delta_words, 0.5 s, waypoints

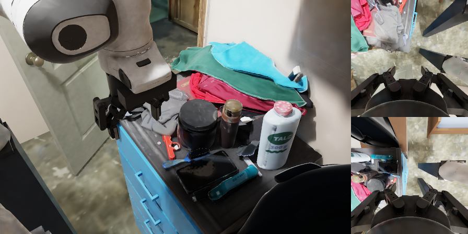R -79 438 385, 0 100 -2, -82 -1 -57, 85. L -271 460 755, -3 100 4, -71 1 -70, 77. Camera 744, 0 73 68, 100 0 0

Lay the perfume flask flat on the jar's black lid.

L right 71 down 26 near 10 tipaway 2 ccw 9 tipleft 1 close 1
